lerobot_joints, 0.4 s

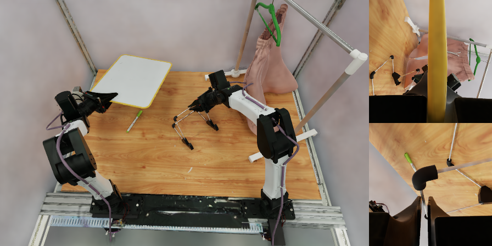R joints 26 116 90 -28 -21 78, 415 4 141, 35 57 -74, -58 -49 -65, 3. L joints 28 91 48 24 56 -77, 408 342 223, 86 -48 -17, 17 -3 98, 3. Camera -184 13 963, 53 2 -85, 3 -100 -1
{"right_j1.pos": 26.2, "right_j2.pos": 115.8, "right_j3.pos": 90.3, "right_j4.pos": -27.7, "right_j5.pos": -21.3, "right_j6.pos": 78.4, "right_grip.pos": 4, "left_j1.pos": 27.9, "left_j2.pos": 91.5, "left_j3.pos": 48.2, "left_j4.pos": 24.3, "left_j5.pos": 56.1, "left_j6.pos": -77.4, "left_grip.pos": 3}

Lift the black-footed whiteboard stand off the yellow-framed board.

{"right_j1.pos": 27.8, "right_j2.pos": 105.0, "right_j3.pos": 96.8, "right_j4.pos": -43.8, "right_j5.pos": -20.1, "right_j6.pos": 81.3, "right_grip.pos": 0, "left_j1.pos": 27.9, "left_j2.pos": 91.5, "left_j3.pos": 48.2, "left_j4.pos": 24.3, "left_j5.pos": 56.1, "left_j6.pos": -77.4, "left_grip.pos": 0}
